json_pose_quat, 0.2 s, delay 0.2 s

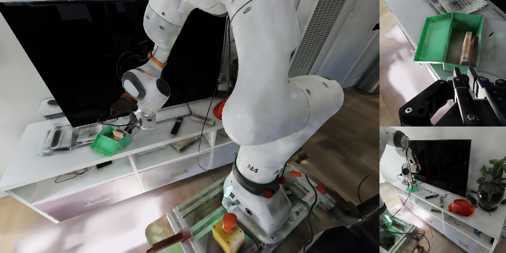R 530 256 327, 45 46 -77, 70 -72 -1, 16. Camera -129 297 898, 62 -38 -68, -52 -85 0
{"arm": {"position": [0.530, 0.256, 0.327], "rotation": [0.136, -0.871, -0.352, -0.315], "gripper": 0.016}}

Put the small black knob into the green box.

{"arm": {"position": [0.584, 0.290, 0.334], "rotation": [0.113, -0.888, -0.344, -0.284], "gripper": 0.000}}
